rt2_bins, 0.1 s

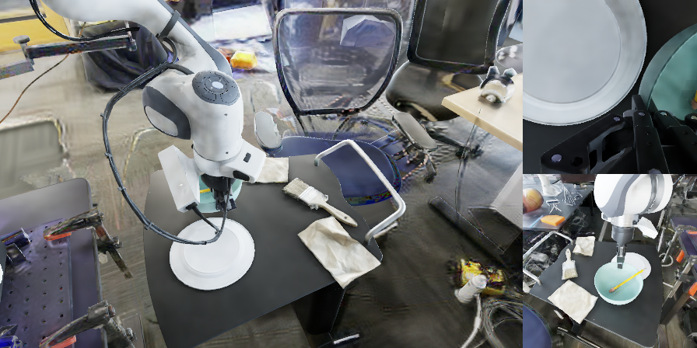R 457 95 70, 0 20 -98, -3 98 20, 3. Camera 338 -420 654, 29 67 -68, 92 -40 0

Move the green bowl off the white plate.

0 125 139 127 128 128 128 254
